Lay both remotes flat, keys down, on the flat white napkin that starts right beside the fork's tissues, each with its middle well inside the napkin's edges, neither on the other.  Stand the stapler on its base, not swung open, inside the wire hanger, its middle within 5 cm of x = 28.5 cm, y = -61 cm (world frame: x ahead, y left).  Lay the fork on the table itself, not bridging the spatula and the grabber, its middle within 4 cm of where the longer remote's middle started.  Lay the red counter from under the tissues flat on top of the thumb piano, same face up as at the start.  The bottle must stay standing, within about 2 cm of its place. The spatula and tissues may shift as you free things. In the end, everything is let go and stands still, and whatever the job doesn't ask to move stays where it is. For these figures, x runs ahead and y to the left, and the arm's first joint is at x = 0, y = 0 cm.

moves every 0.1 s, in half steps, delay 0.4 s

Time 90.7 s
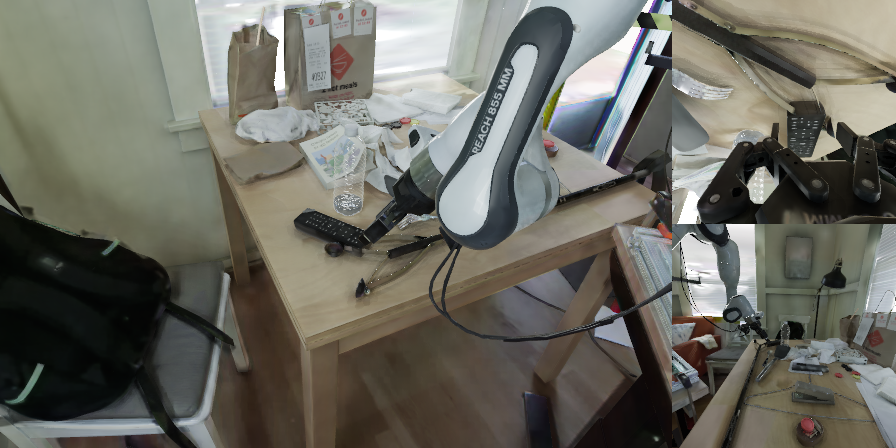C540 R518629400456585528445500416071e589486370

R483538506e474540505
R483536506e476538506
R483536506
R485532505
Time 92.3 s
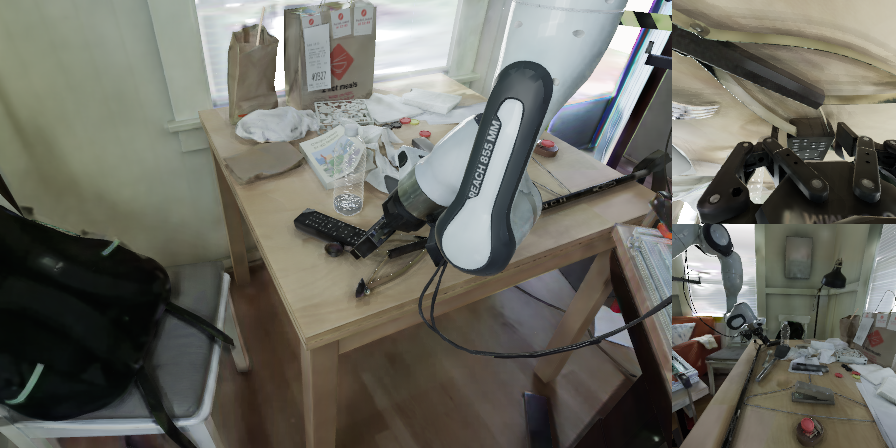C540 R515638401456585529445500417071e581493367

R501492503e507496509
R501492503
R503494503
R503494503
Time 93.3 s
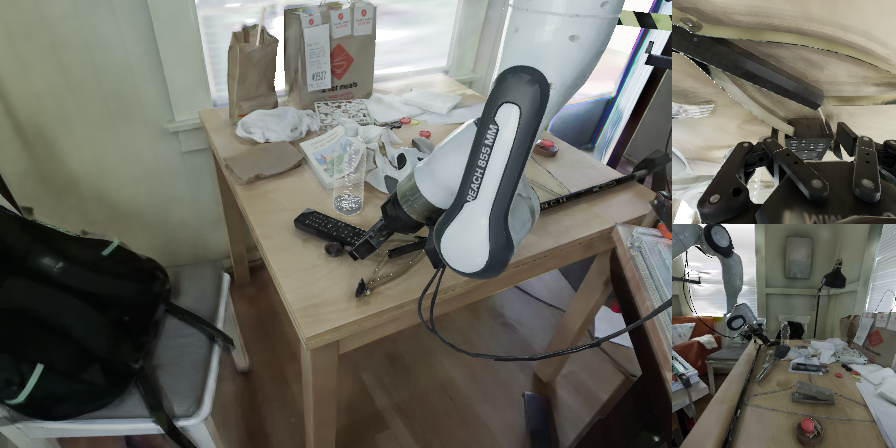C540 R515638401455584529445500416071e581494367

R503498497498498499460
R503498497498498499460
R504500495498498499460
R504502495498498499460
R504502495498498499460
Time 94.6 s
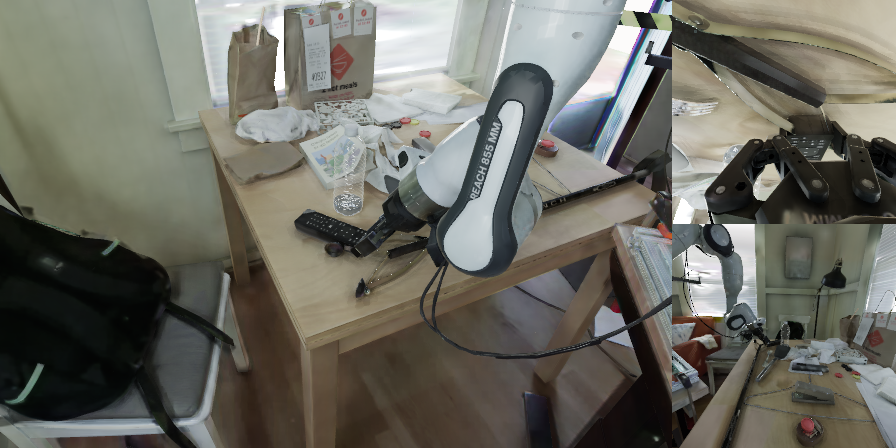C540 R515637401455584529446500416055e582494368

R517502494
R521500491
R521500489
R515500489
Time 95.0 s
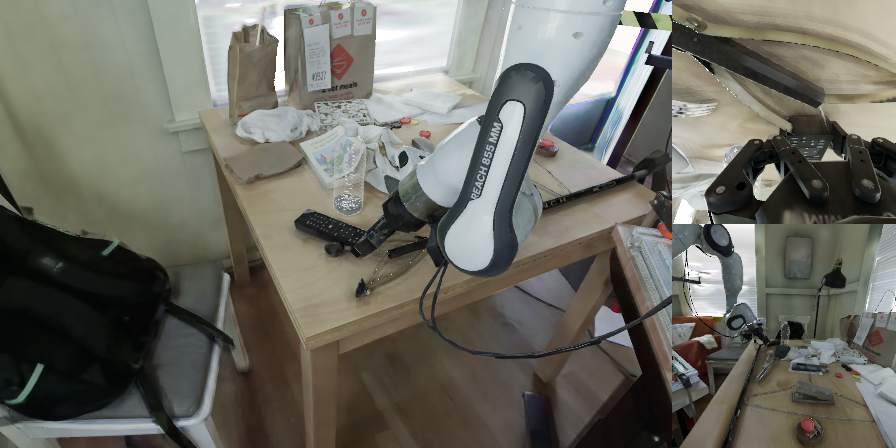C540 R515637401454584528446499416055e581494367

R510500491
R505500493e488498470
R501500496
hold
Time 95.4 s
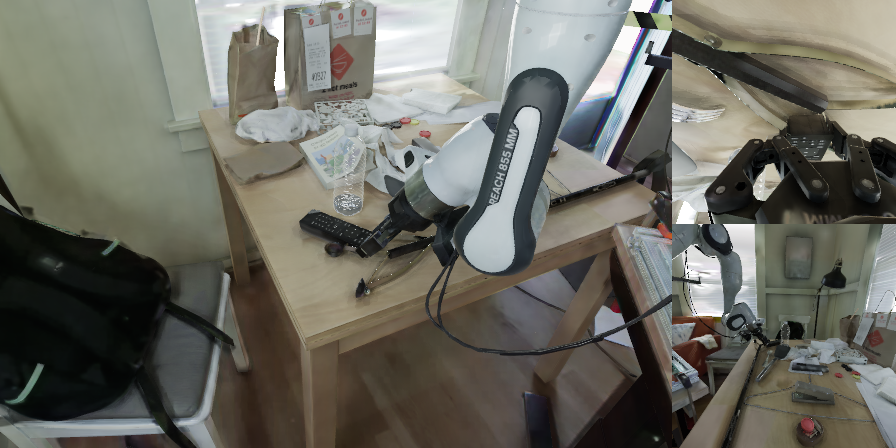C540 R518637401455585528446499416055e581493364

hold
R496500499
hold
hold
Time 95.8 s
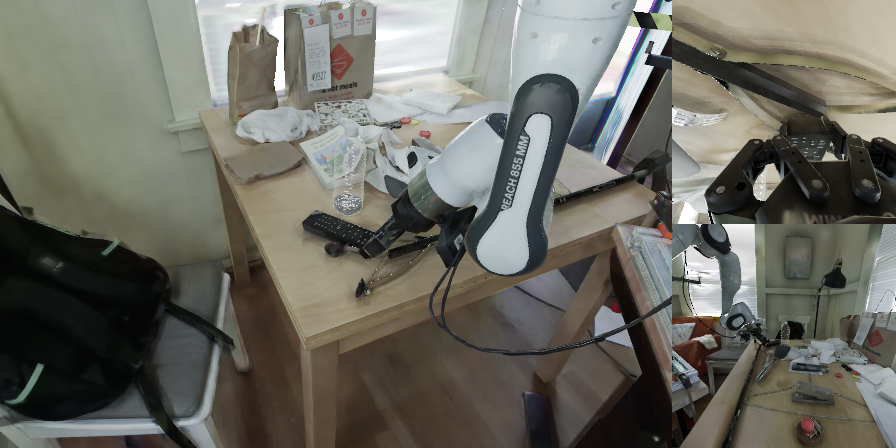C540 R519637400455585528446499416055e579492361

hold
hold
R493500506500500500514
R487500510500500500513
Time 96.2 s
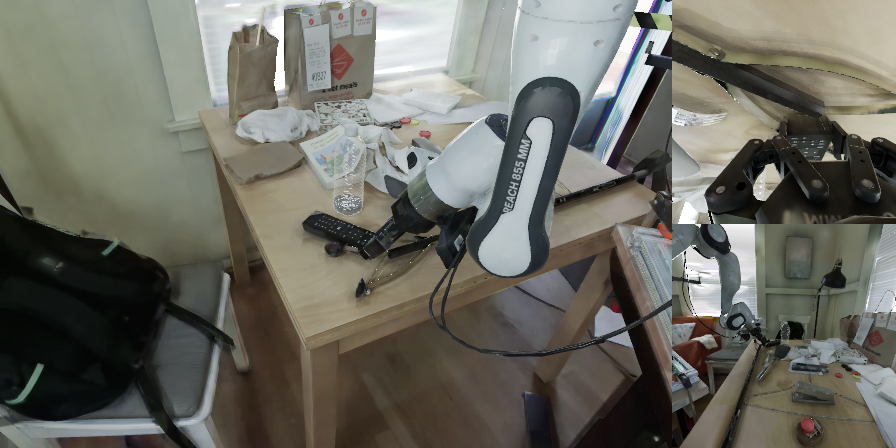C540 R519637400456585528445500416055e579492360

R483502515500500500513
R480504518500500500507
R484504513
R489506511
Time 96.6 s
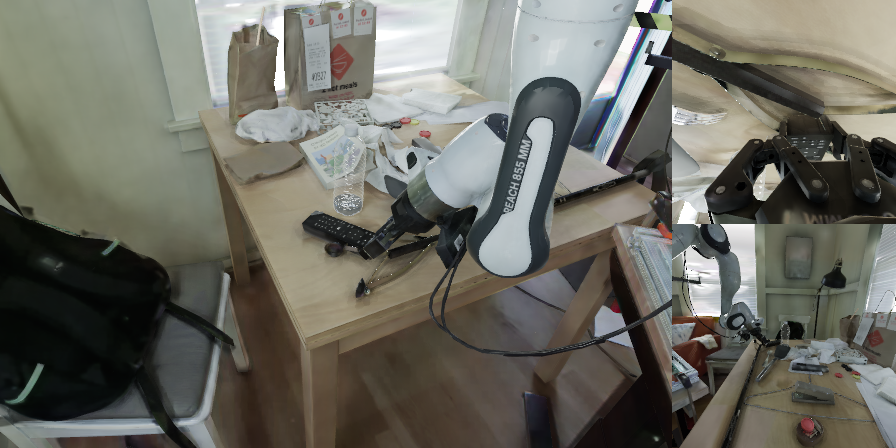C540 R519637400456585528446500416061e579492360

R493506506
R495508507
R496508505
R496508505
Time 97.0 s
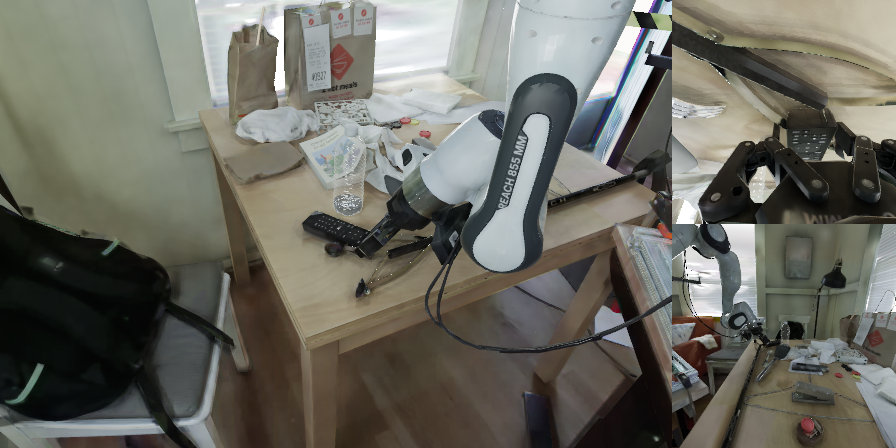C540 R517636401456585529446500416068e579492360

R496508505
R496508505
R497508503
R499508504
R497508501
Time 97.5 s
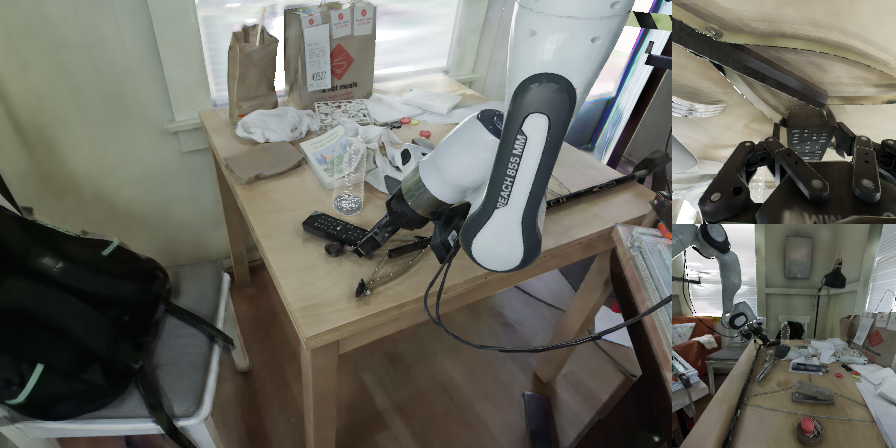C540 R517636402456585528446500416068e579492360

R498506499
R497502497
R497500497
R497498497
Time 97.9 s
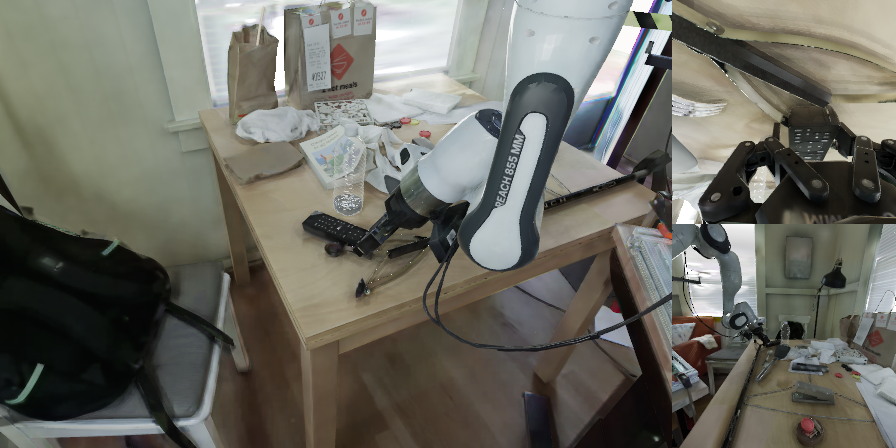C540 R517637403456585529446500416068e579492360

hold
hold
hold
hold
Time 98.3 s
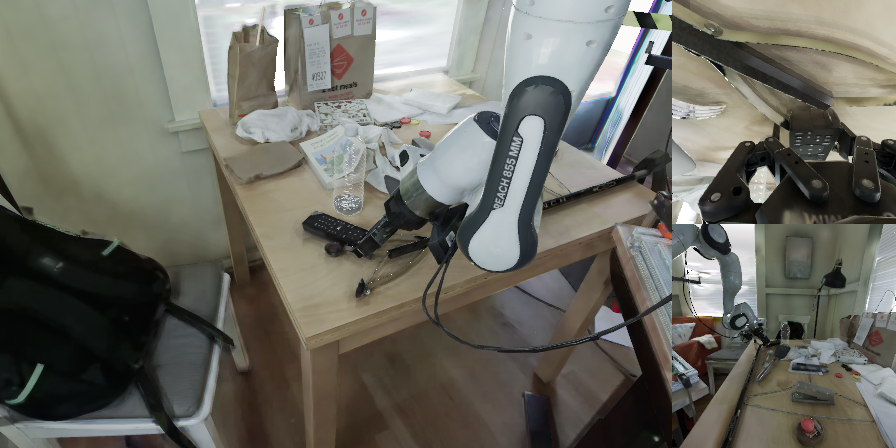C540 R516638402456585528446500416068e579493360

R500498500499500502460
R500498500502500501460
R500498500502500501460
R500498500502500501460
R500498500502500501460
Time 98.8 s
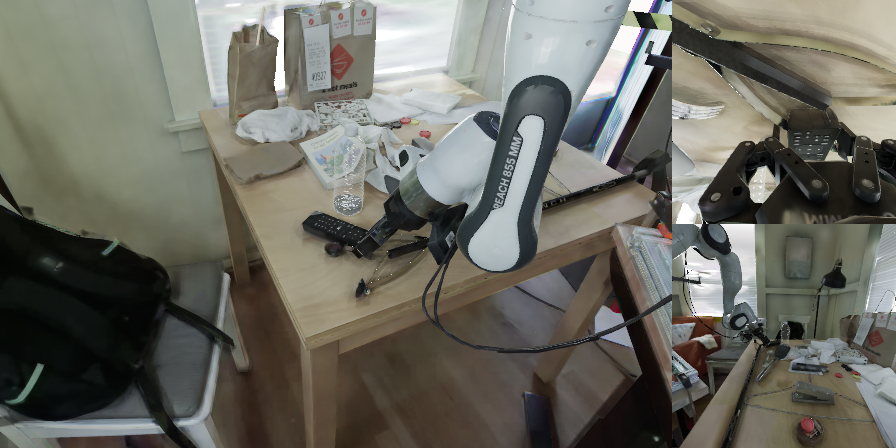C540 R516638402456585528446500416065e579493361

R500498500502500501460
hold
hold
hold
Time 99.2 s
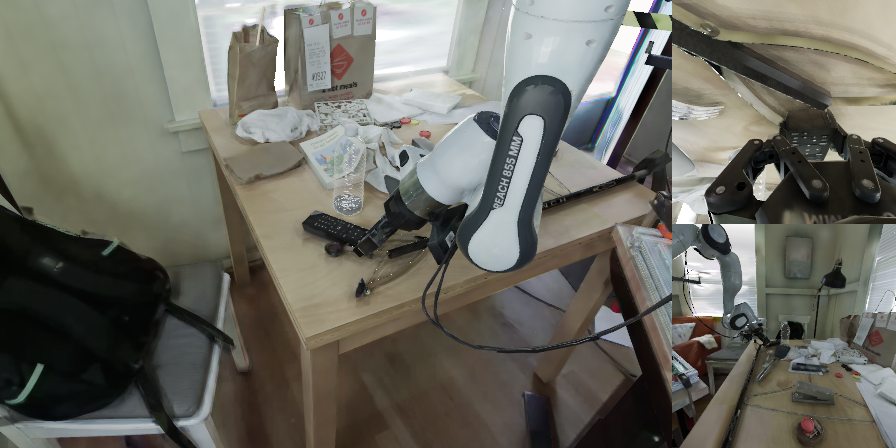C540 R516638402456585528446500416055e579493361

hold
R508454507
R516410515
R516402513498486493490
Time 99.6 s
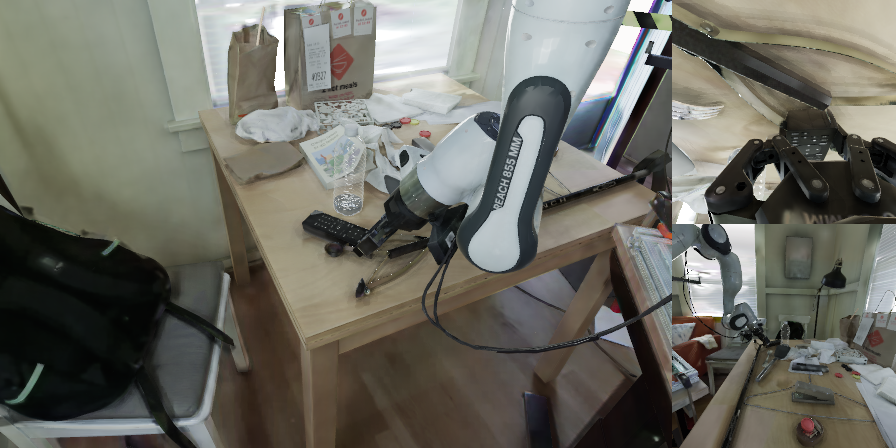C540 R516638402456585528446500416055e579493361

R521408506498472484490
R525428501496458477490
R528444500498452473490
R527454498496448473490
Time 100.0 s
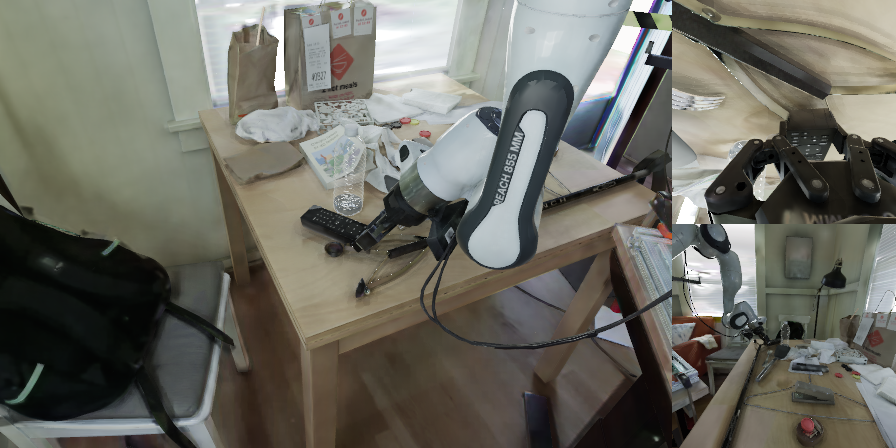C540 R515632404454584529446500416055e582489361

R522458498498448471490
R516458502500446472490
R512458509502446473490
R509460510501446475490
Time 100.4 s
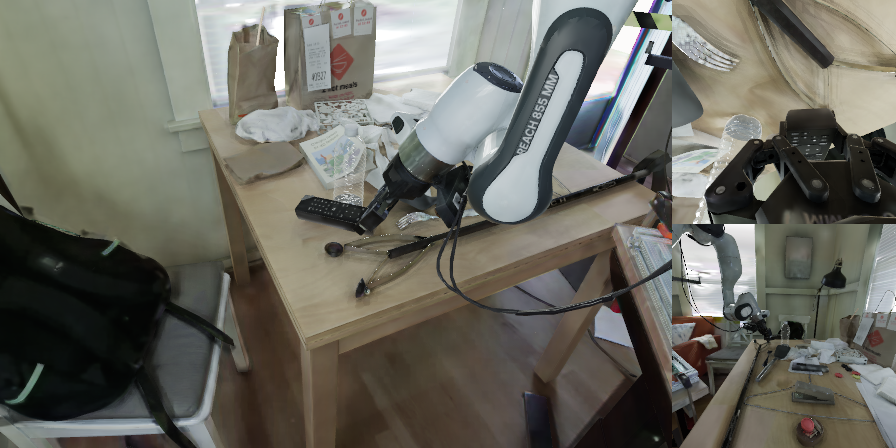C540 R516624403457589518465502406055e592480366

R508462512501446475490
R508466512501446475490
R506470511501444475490
R505474510501444475490
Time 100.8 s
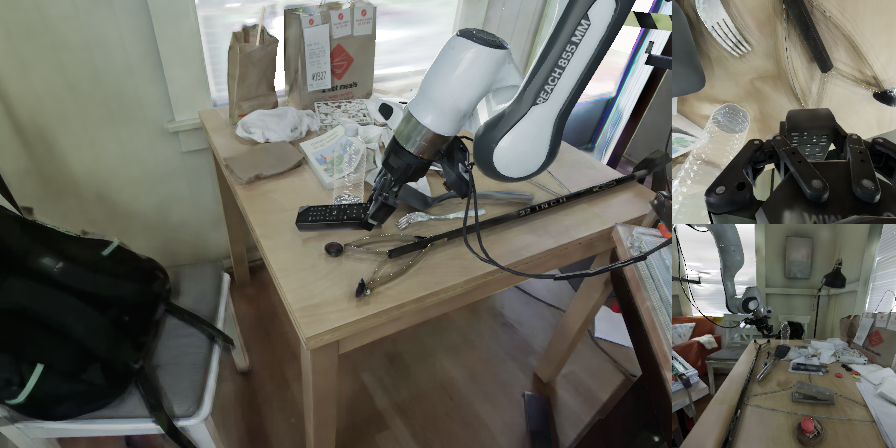C540 R517620401465594506491503400055e605476376

R502478507499446474490
R501470509506458468490
R501462509515468463490
R500452511524476460490
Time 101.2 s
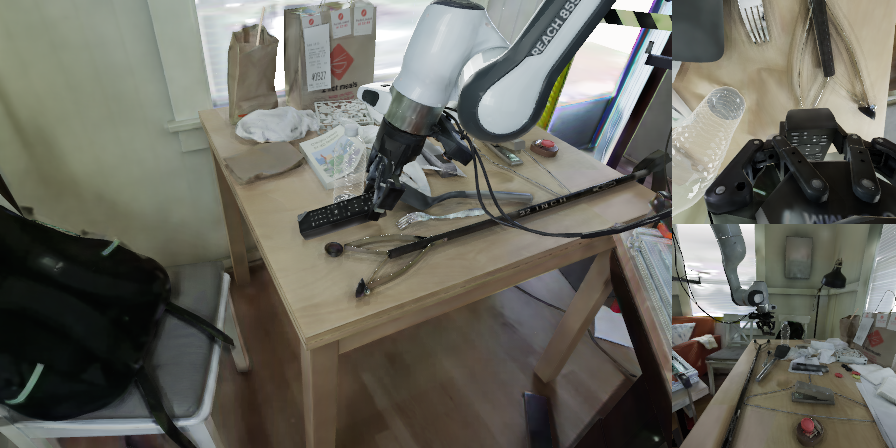C540 R517615402476597498518503402055e613475381

R502444512532478457490
R508438518537482454490
R511436526542486452490
R514438531544488453490
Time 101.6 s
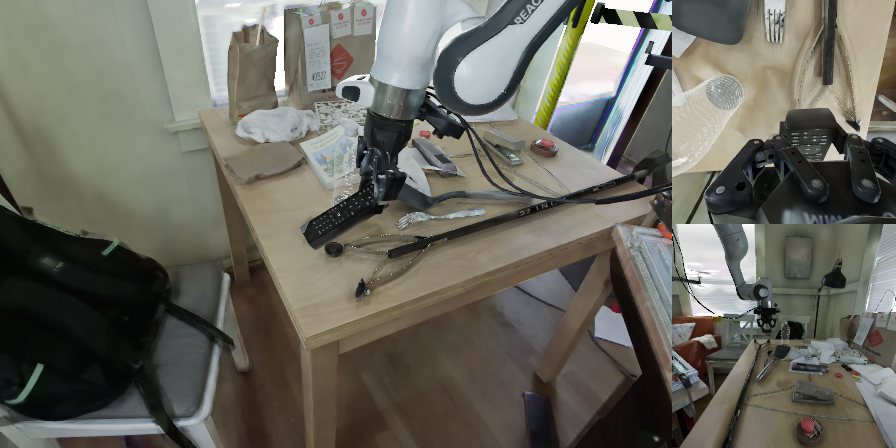C540 R517612401492600498537501407055e612474380

R512440535544488455490
R510446534544488455490
R508450535543490457490
R505458532543490457490
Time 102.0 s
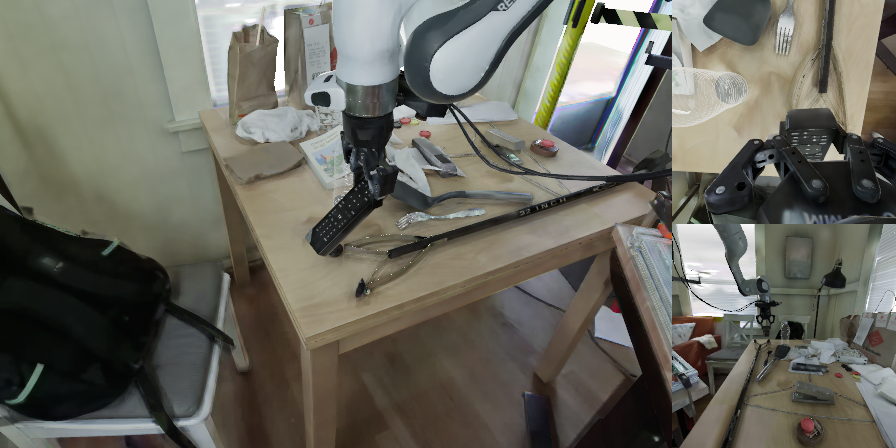C540 R516606399513598514548506413055e605474373

R501466530543490457490
R499478530543490457490
R496486531541490456490
R496498531541490456490
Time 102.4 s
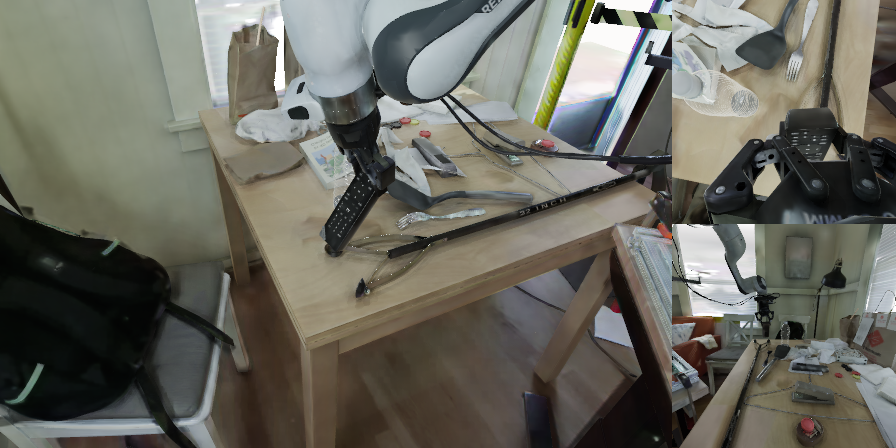C540 R518599400531589534558511419055e598475367

R495504530543490457490
R493508529543490457490
R492508527543490457490
R490508526543490457490
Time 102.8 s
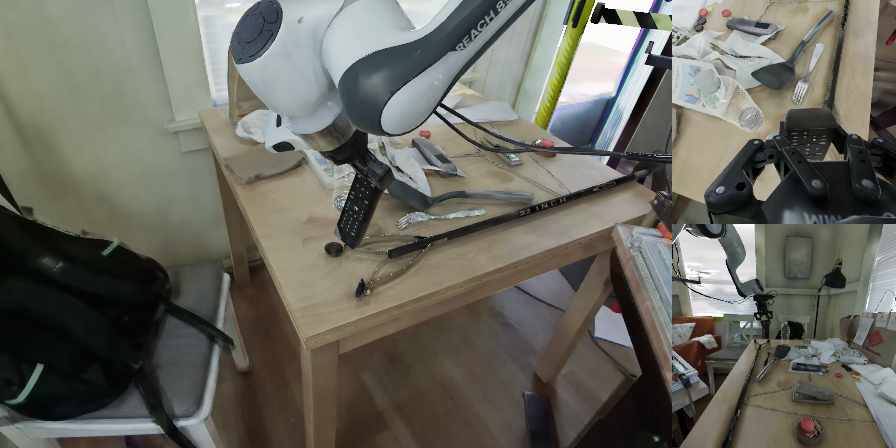C540 R518598400544575549566511425055e589481363

R491506524543488457490
R489506523541488456490
R489508523541488456490
R487510523542488454490
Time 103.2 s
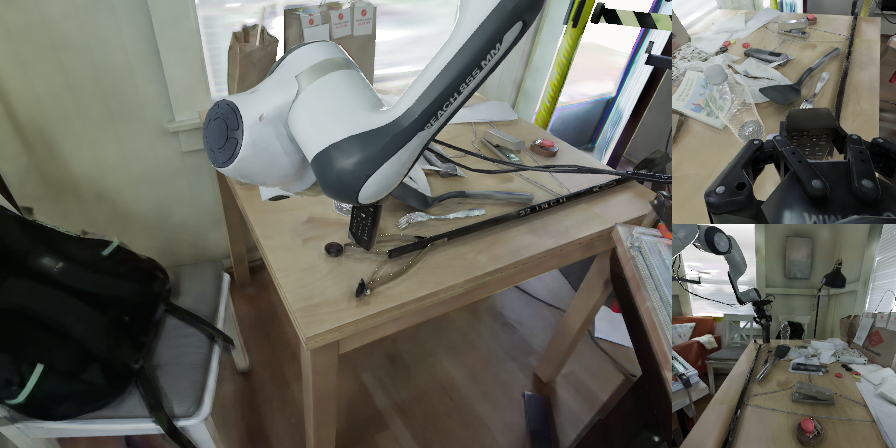C540 R519602401554552567574509433055e577494357

R486514520542488454490
R475514499532492467490
R463520479521498480490
R457528466504502495490
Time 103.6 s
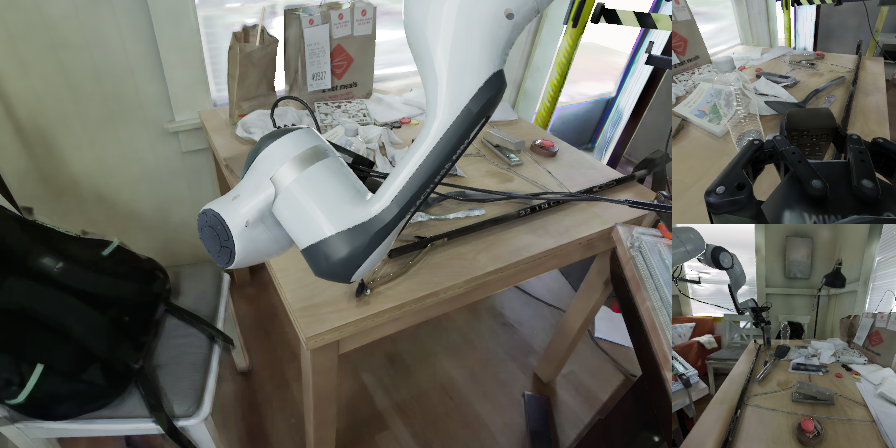C540 R519607402556528578581504441055e569508350

R454534463490504505490
R461536468476504516490
R468538472465506525490
R475538477457506528490
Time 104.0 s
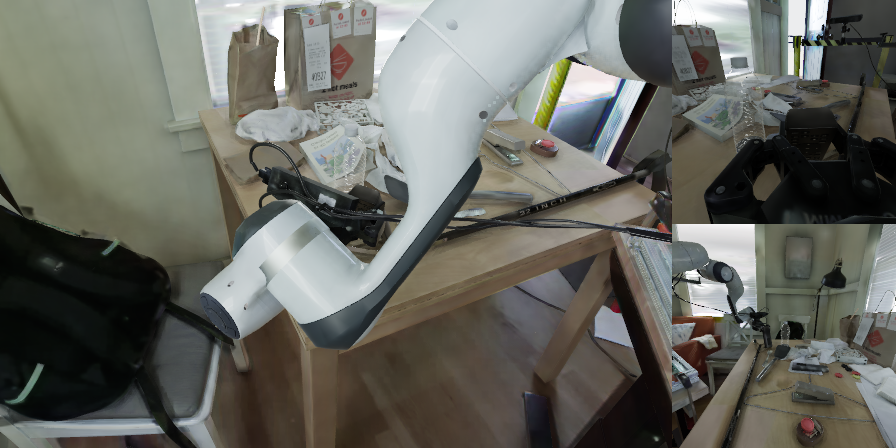C540 R515609398554511583584500446055e564520343

R479534483453506533490
R487528489453506533490
R495524490453504533490
R501524487453504533490
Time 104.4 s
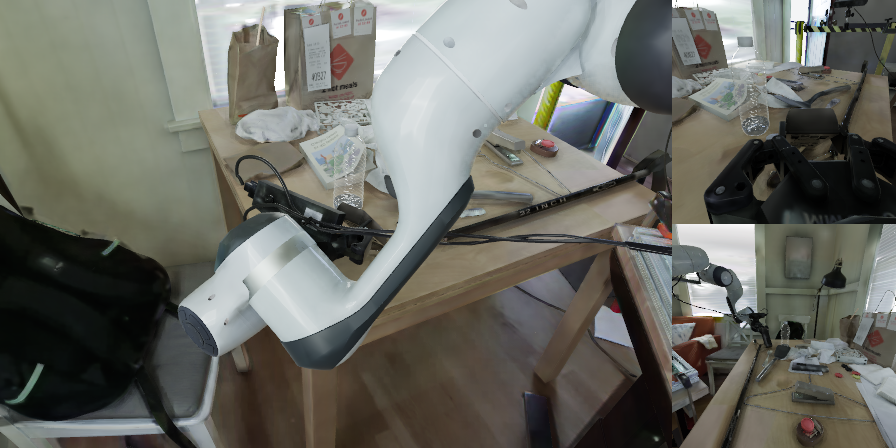C540 R510615392553525581584500446055e564521342

R505524487455504534490
R512516492468504526490
R516514493472504523490
R518516492474504522490
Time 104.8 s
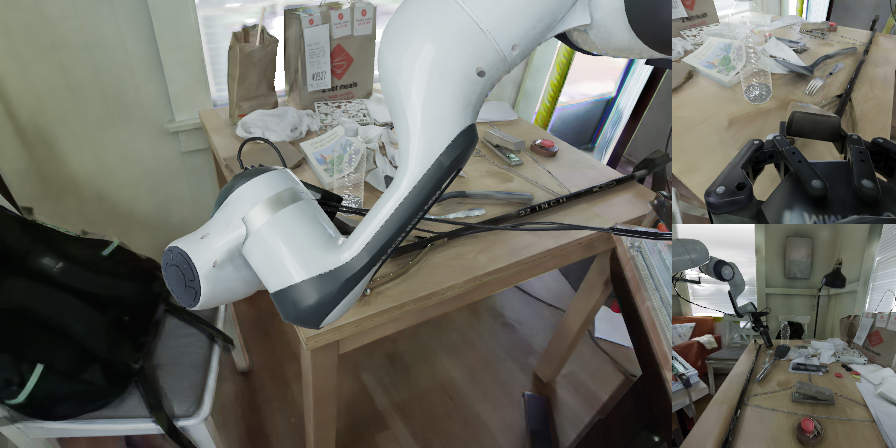C540 R505621390548551572583498445055e567514349

R518514492474504522490e541450555
R519512495472506521490e542450557
R519510497473506519490
R520508499473506519490
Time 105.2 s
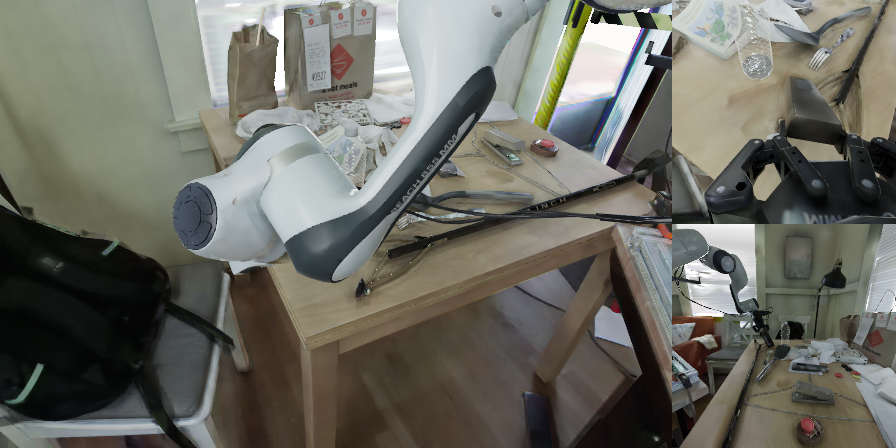C540 R503624388541568561584499446054e571506356

R522504500480504514490
R523498501488504508490
R523494501494504504490
R522492500
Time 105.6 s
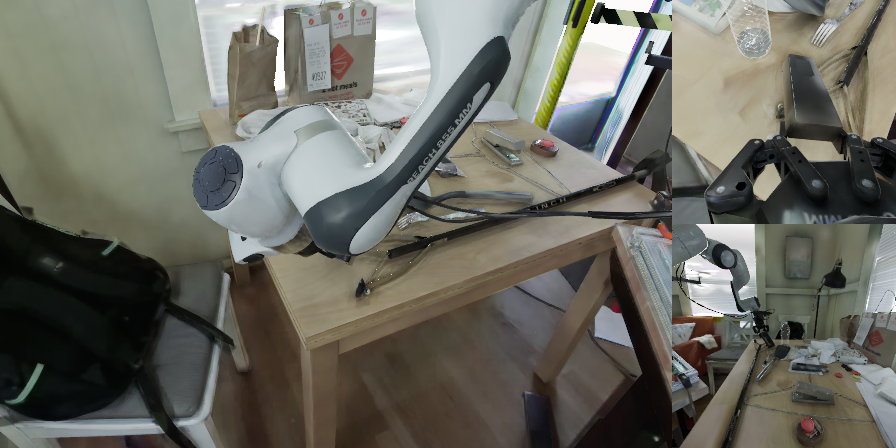C540 R502628386534579551584500445054e575502362

R521490502
R520488504
R517488505
R511488504
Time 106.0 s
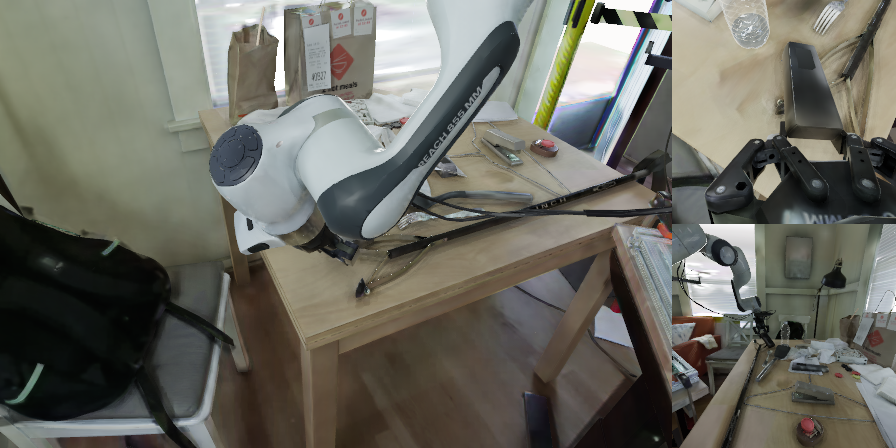C540 R503629386531583547584500445054e577500366

R505488504
R499490502
R498494499
hold
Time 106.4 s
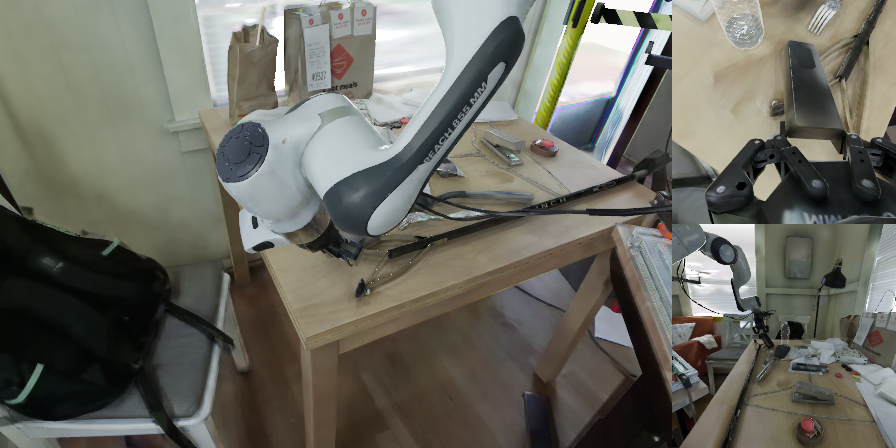C540 R505628386531583545583500444054e578499366

hold
hold
hold
R497456501
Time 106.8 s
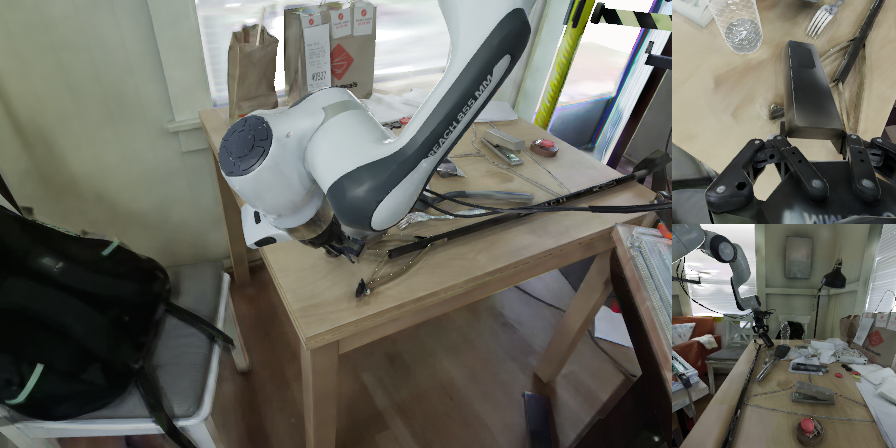C540 R505627386531583546582500443054e579497366

R497410501
R516376515501494498490
R538358530499488497490
R565392549498482495490
R585432563498476495490
R590468566498472495490
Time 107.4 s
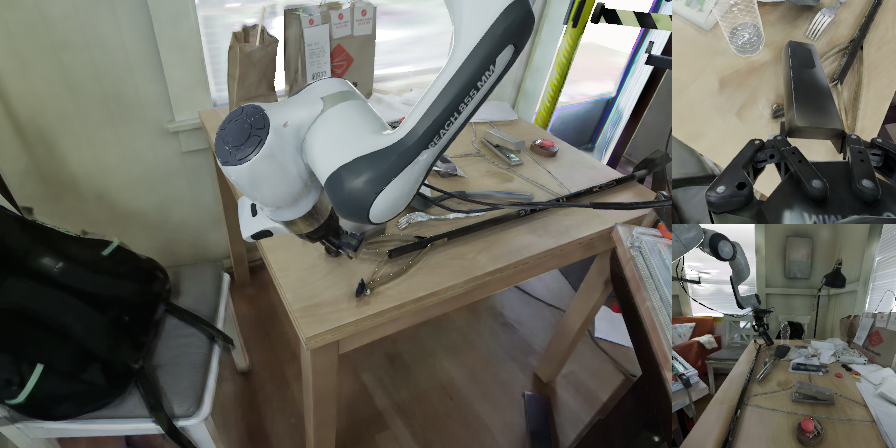C540 R504620386530584546582502443054e582493366

R566490545497476497490
R561494548499474497490
R556494550498470499490
R560490560500466500490
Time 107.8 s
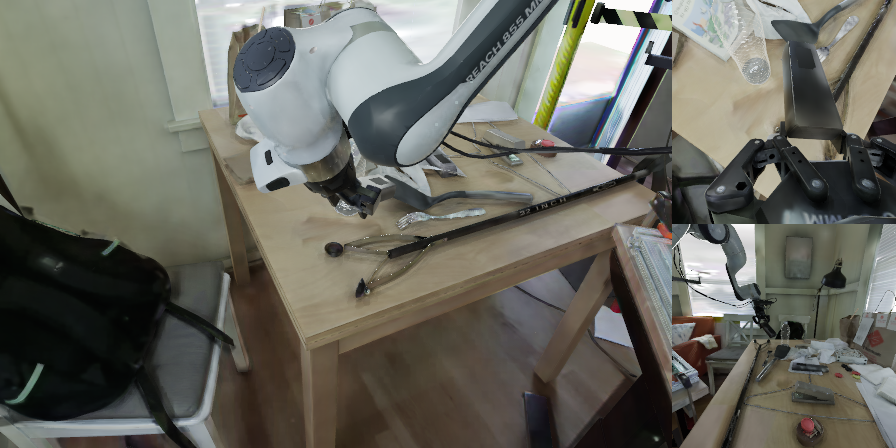C540 R513606394528584547586501448054e591481366

R545488550500472500490
R546486557500472500490
R547486561500470500490
R552486570501466503490e549462485
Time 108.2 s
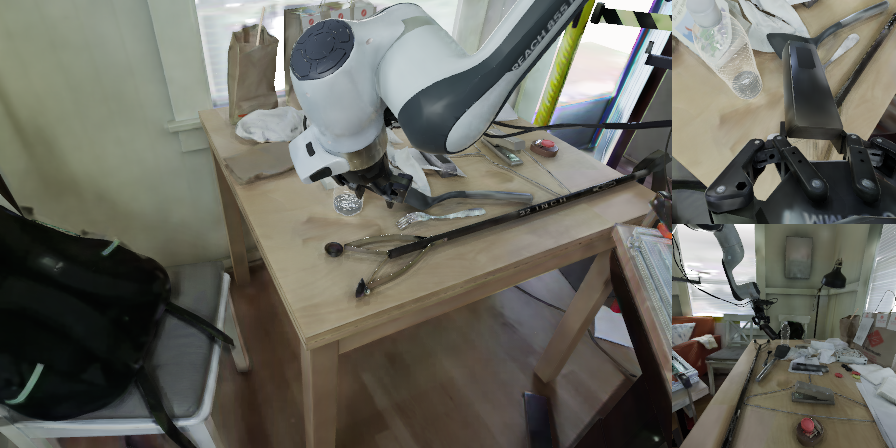C540 R522607400524585547590499457054e598475367

R539486558502472501490e538470485
R538486562502472501490
R533484569502468501490
R535486580500466500490
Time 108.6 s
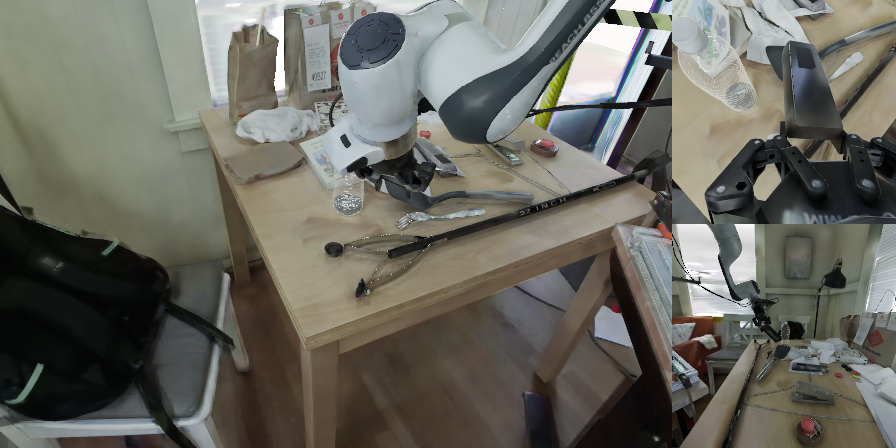C540 R531607408519585548594499466054e605470368

R526488566500472500490
R522488571500472500490
R517488578502468501490
R517488588502466501490
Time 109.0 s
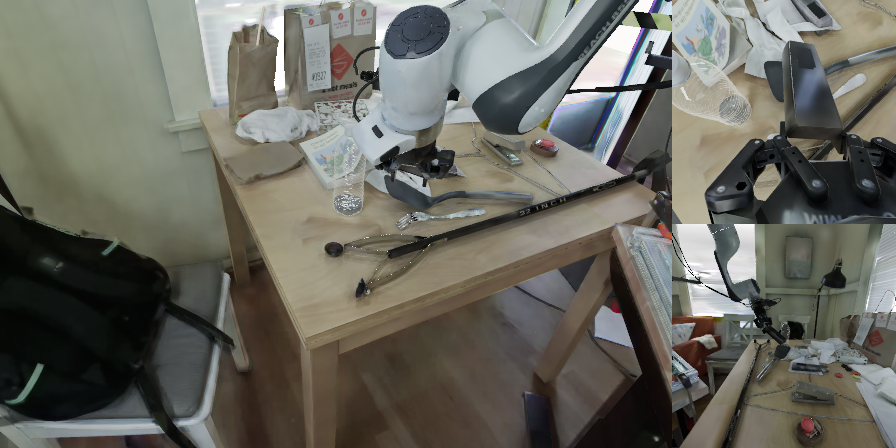C540 R538607417513586550597499476054e610467368

R511490571502472501490
R509492576500472500490
R503492581500470500490
R501492595500468500490
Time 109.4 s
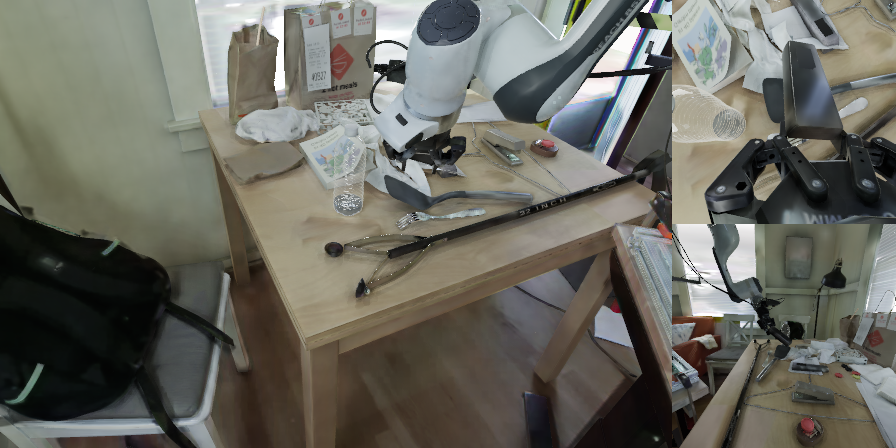C540 R543607427508586550599499486054e614466370

R494492581502474501490
R491496589502472501490
R487502594500470500490
R489508605500466500490
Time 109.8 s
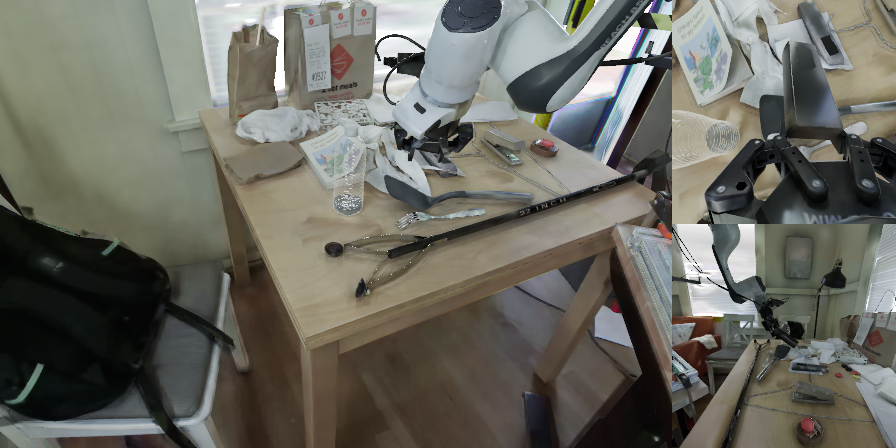C540 R547607437503587549600499496054e618466372

R486510589500472500490
R489514593500472500490
R488514596500470500490
R487512609500466500490
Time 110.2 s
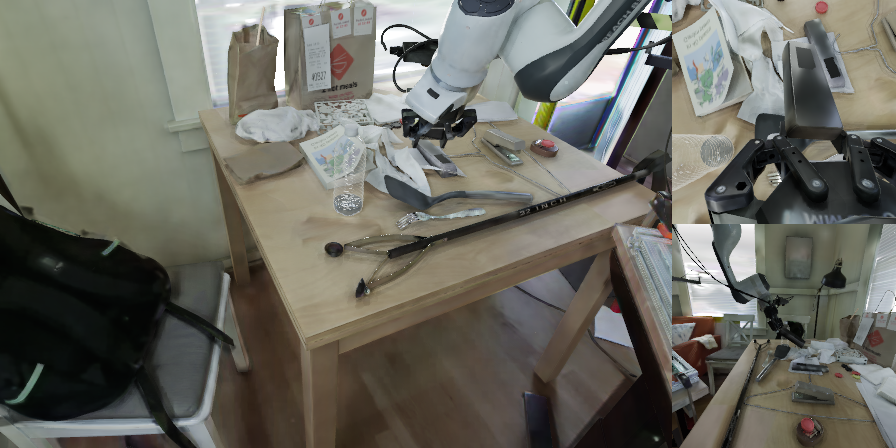C540 R550605447498587549600499505054e620467376

R486512591499472502490
R488526592499474502490
R488540592499474502490e498560566
R488546592499472502490
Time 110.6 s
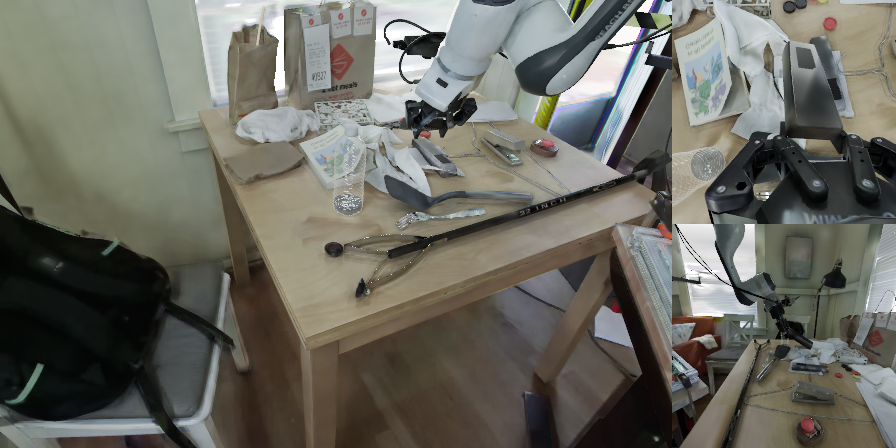C540 R552605458493588548599499516054e623470381

R486570574499478502490
R483590555499484502490
R479592537500488500490
R477596521502488501490
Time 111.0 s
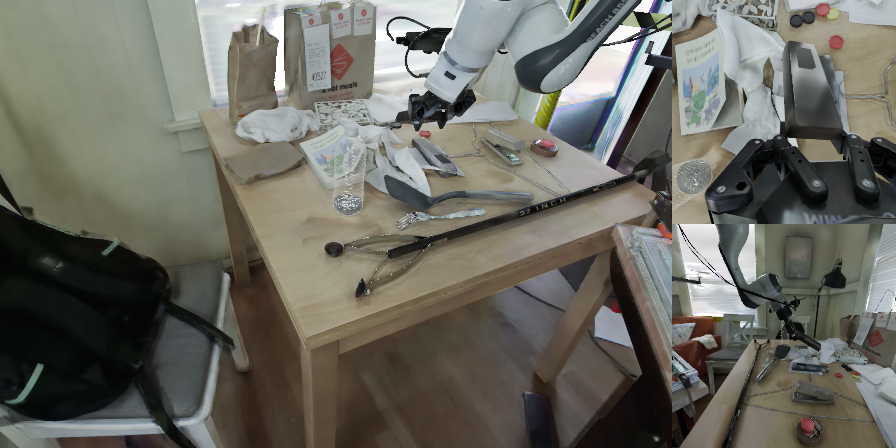C540 R554607469488588546597500525054e624475387

R476590512504492501490
R478568513504494501490
R480562514504494501490
R482554514506494502490
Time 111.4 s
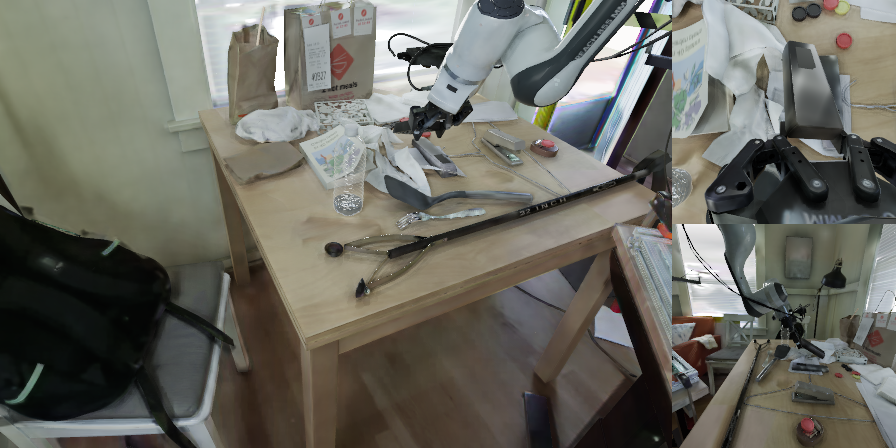C540 R555618472486589544596500529054e623482394

R483552515506494502490
R485556511504494501490
R485552511502494501490
R485550511
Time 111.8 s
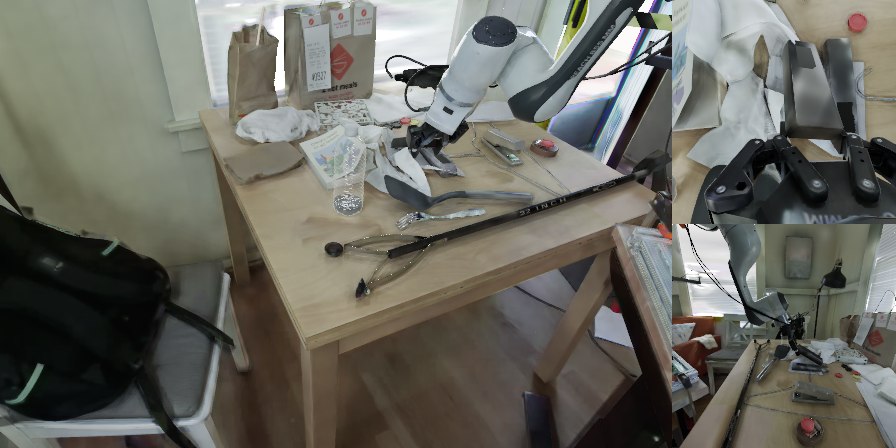C540 R554626471486589544596500530054e620487397

R487548512
R487548512502494501490
R487550512502494501490
R486544514
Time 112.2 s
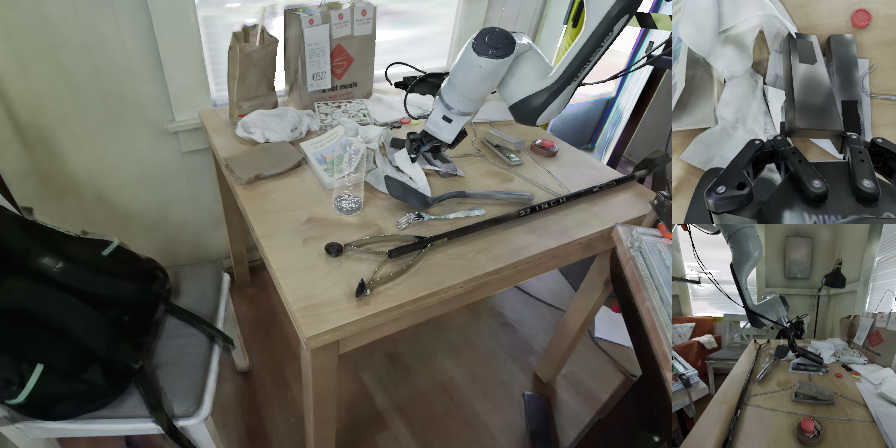C540 R554630471486588545596500530054e619490398

R486544514
R487544512
R487540512
R487536512
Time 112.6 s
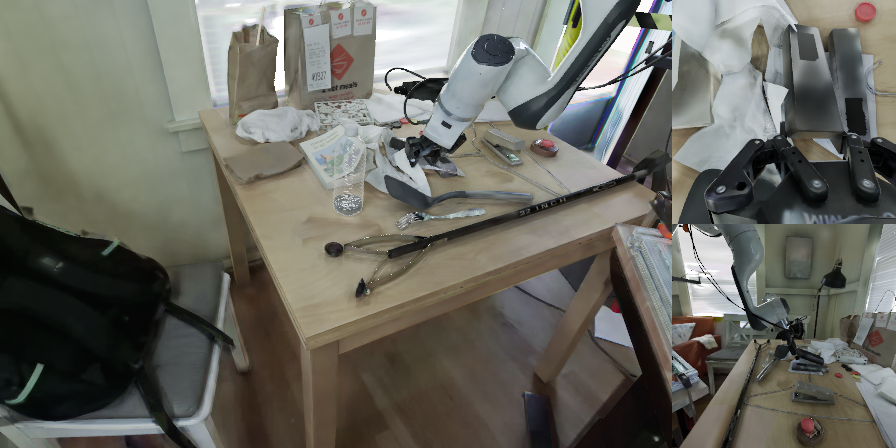C540 R554632471486588545595500530054e619491399

R487532512
R489530513
R489528513503494499490
R487524512
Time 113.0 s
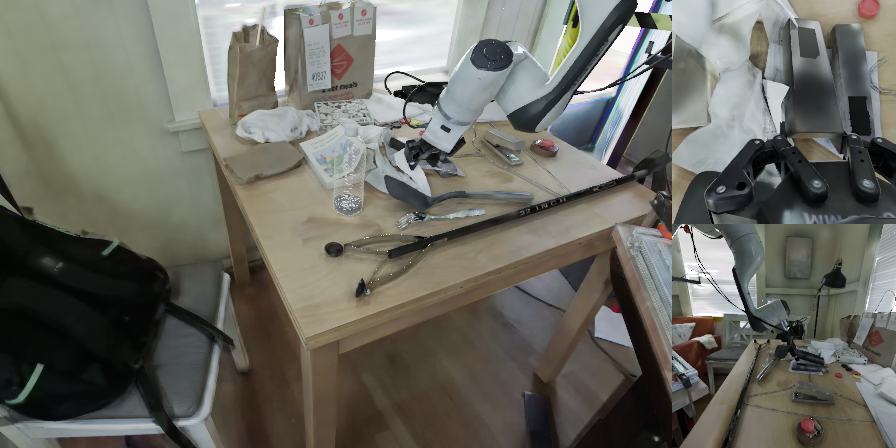C540 R554634470485588545595501530054e618493400

R488518508
R491510505
R497502503
R499496502
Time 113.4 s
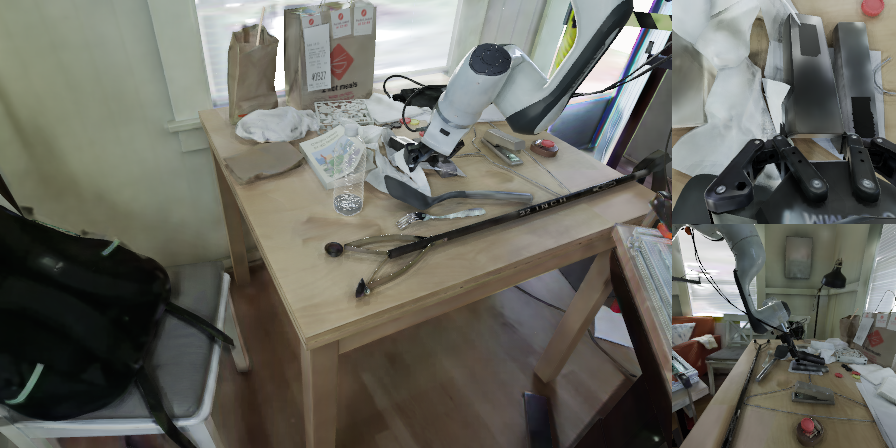C540 R554636471486588545595500531054e617495400

R500492500
R502492501
R502492501
R502492501
